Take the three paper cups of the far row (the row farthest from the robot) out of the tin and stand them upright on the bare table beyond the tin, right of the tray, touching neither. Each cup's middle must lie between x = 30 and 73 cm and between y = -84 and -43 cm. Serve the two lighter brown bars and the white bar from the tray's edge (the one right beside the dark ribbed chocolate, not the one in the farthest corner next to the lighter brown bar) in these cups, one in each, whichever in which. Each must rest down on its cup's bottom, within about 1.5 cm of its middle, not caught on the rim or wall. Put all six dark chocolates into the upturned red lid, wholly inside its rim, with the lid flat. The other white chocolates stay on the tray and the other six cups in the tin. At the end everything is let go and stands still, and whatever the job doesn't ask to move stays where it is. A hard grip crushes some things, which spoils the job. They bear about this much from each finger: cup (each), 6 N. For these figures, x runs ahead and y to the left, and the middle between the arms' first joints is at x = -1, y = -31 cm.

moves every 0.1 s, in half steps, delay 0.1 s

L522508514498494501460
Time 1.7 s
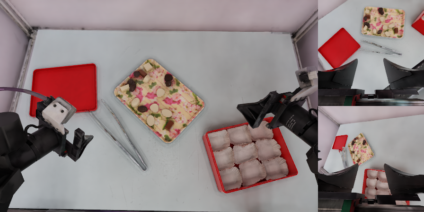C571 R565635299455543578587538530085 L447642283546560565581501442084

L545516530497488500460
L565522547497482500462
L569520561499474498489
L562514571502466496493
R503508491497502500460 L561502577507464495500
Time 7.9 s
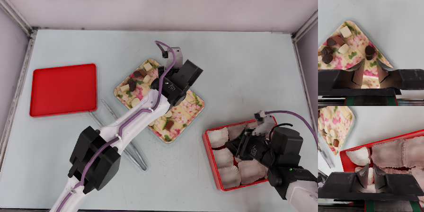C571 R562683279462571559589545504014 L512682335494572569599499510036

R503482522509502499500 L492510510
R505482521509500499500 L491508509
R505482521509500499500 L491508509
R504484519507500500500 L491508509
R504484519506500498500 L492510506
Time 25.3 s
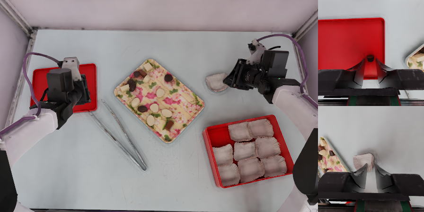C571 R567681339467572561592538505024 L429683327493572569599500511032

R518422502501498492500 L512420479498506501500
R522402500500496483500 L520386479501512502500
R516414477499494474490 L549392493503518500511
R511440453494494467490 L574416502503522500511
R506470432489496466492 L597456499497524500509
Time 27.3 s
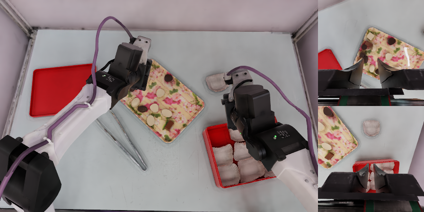C571 R558655297506575565597479515014 L486666335521573564595501468043

R508556414489506459500 L590510500491518501500
R515556424490508461500 L580512500492518503500
R520554437490508465500 L567514495492516503500
R521550446493508469500 L555516491493514505500
R522544455492508471500 L545512491493512505500
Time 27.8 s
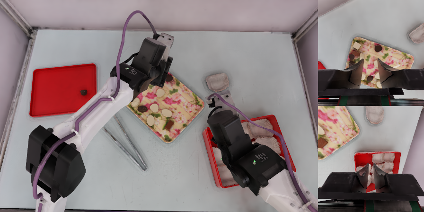C571 R554659285517574565592465516014 L501668338527574561591500459043

R524538464493506476500 L532508490495508503500
R524538476494506477500 L528508491494508502500
R528542481492506479500 L522510490496508501500
R526544484492504479500 L524512493497508502500
R524544488492502479500 L524514493497508502500
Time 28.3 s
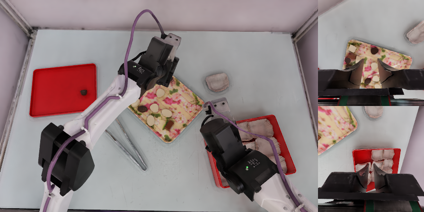C571 R555662282523573564590459515014 L505670339529576559590500456043

R520548491492502479500 L528512495498508501500
R521550492492502479500 L530512494498508501500
R519550492492500479500 L526508492498508501500
R518544490492500479500 L522504490498506501500
R518538490492500481500 L516500489497506500500
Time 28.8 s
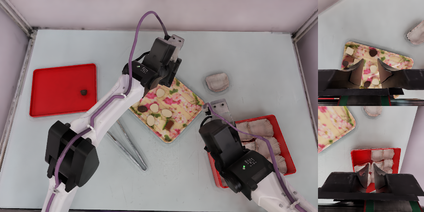C571 R556664282525572565590457513014 L508672340530576558589500454043

R516536489492500481500 L515498490
R516536489492500481500 L515498490
R516536489489500481500 L513498491
R515532487490498482500 L512500489
R511518492495498489500 L509502491
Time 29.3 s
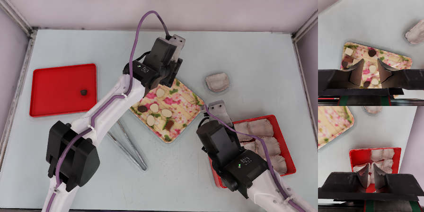C571 R557668282529573562587453515014 L509672339531576557588500452043

R507504495498500494500 L505502494
hold
R498494504
R497496502
R497496502 L497498502
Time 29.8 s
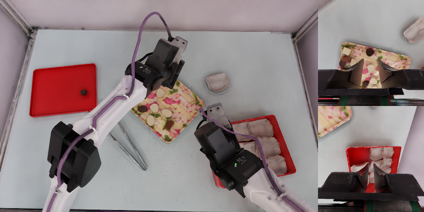C571 R559669281531572562585450515014 L510672338532577556587499451043

R497496502 L497498502
R497496502 L498498504
R497496502
R497496502
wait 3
R500504497
hold
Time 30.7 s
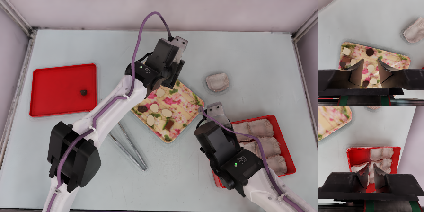C571 R558668281531572562585450515014 L510672338532576556587499451043

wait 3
R509514509
R518528519
R527542528 L501516504501506502500
R529550531498502501500 L501530512501510502500
R522542521 L502530510500510500500
R513536522 L505530514500510500500
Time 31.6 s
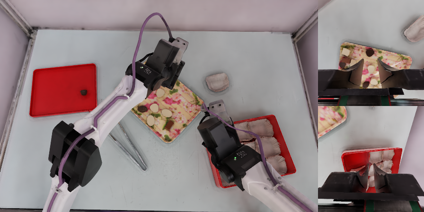C571 R561673284533572561585449514014 L510675338532577555586500449043

R509532520502496503500 L505520518503508498500
R510530518 L505506521505506497500
R511530512 L502506520504502495500
R510524508 L502506523504500495500
R512522506 L500508522504500495500
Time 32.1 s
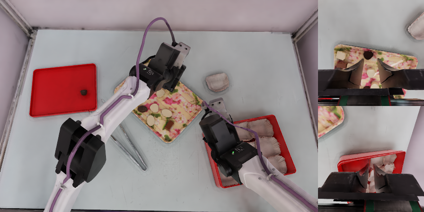C571 R562677288533572561585450513014 L512680339534578552584501445043

R511520505 L499508520505500497500
R511520502 L500508517
R510522500 L501508519505498497500
R512522499 L503512518
R510520498 L501510516
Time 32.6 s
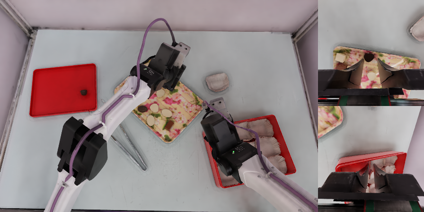C571 R563679289533572562585450513014 L512682340534578553583501445043

R509516499 L500504514
R508514497 L501496512
R508512497 L502492513504498495500
R508512497 L501494512504498495500
R508510497 L501492512504498495500
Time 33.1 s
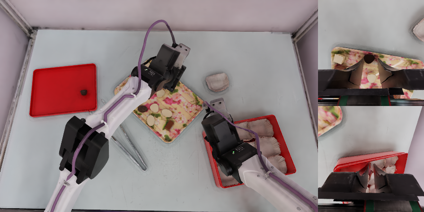C571 R564680289532572562585450514014 L512684340534578553583501445043

R503506500 L500494510
L499496508
L496498505
hold
hold
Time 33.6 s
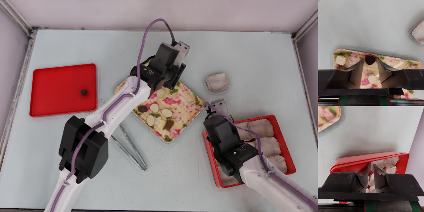C571 R564681289531572562586451515014 L512683342535576554584501445043

L500502497
L502502496
L499502496
L500502497
L500502497
L500502497
hold
L500502497
hold
hold
L500502497
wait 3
R502500499500500500492 L500502497498500501483
R502500499500500500492 L500502497498500501483
R502500499500500500495 L500502497498500501487
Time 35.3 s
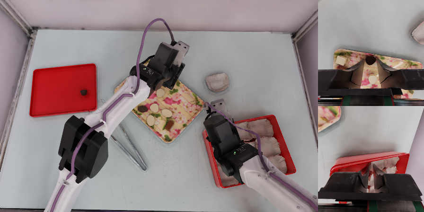C571 R564681288531572562586450515007 L512683342535576554584500446036

L500502497498500501494
L499500498498500501494
L499500498500500500494
R499478491 L498476497500500500504
R499458481 L498450494
R500438476 L496416491
R501420480 L498384490
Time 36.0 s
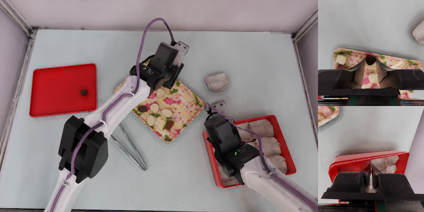C571 R565680287532573561585450515003 L512682341534578553584500446033

R497410485 L470374492503494498500
R495408489 L439378489503492498500
R495414493 L409404485503490498490
R499424496 L391424491504488499490
R500432497 L390446499506488498490
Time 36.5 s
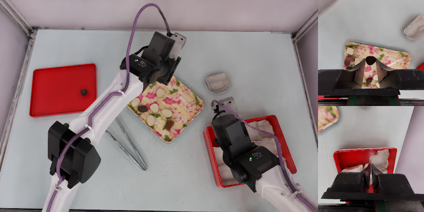C571 R566667284531573561586451515003 L505669338532579552585499448033

R508448521 L401458508509490496490
R514458544501498502500 L410468507512494496490
R517464563 L413466505514498495490
R519476572 L412460507515498494490
R512482577501492504500 L409454510518498495490
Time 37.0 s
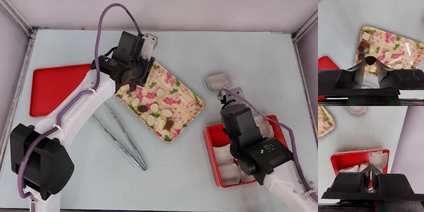C571 R570660289533573560586450513003 L485669336526582551590499456032

R508482582505492507500 L409454512518498495490
R507478588507492507500 L408460508517498496490
R507476590510492508500 L410464507515498497490
R507478590510490508500 L410470504513498498490
R510480591510490508500 L409472502514500500490
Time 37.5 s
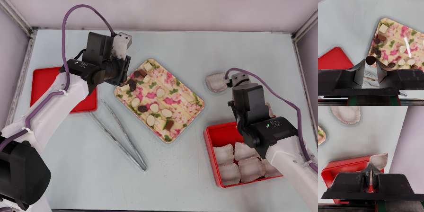C571 R575661300533575557586452515003 L466668336524580554592498462032

R511480592510490508500 L408472501514500500490
R511480592510492508500 L408472501514500500490
R507488588510492508500 L407474504514500500490
R506496581509492506500 L407480504514500500490
R505504577509492506500 L409484502514500500490
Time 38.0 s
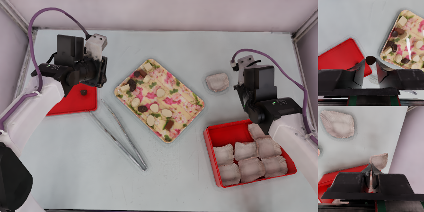C571 R580662313530576557587454515003 L448668335521580556594498467032

R501508568509492506500 L417494504513500501490
R501504560512492506500 L430496508513502501490
R495498552512492506500 L444496510514502500490
R494492551513494505500 L455498509513504501490
R492490547513494505500 L463500506510504500490
